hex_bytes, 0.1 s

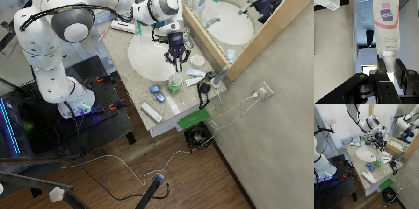R 107 741 415, 12 48 -87, 99 0 14, 17. Camera 957, 0 95 30, 100 0 0

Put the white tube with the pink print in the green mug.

84C80382E800800800FFB
